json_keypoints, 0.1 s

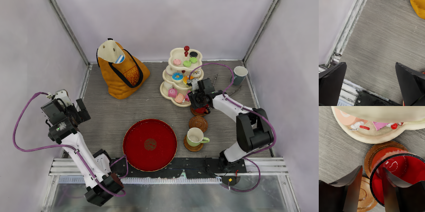R 336 -175 79, 50 29 -82, 50 -86 0, 31. L 178 418 248, 69 33 -65, 43 -90 -1, 86. Camera -185 -6 963, 50 4 -86, 1 -100 -4
{"right": {"points": [276.2, -209.3, 177.6, 322.9, -152.4, 79.4, 348.8, -196.8, 79.5]}, "left": {"points": [95.6, 378.4, 325.2, 200.8, 370.0, 247.4, 155.7, 465.7, 248.0]}}

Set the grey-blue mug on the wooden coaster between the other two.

{"right": {"points": [271.9, -210.3, 201.6, 317.0, -154.1, 102.3, 343.0, -198.8, 102.3]}, "left": {"points": [95.5, 378.2, 325.2, 200.8, 369.8, 247.4, 155.6, 465.6, 248.0]}}
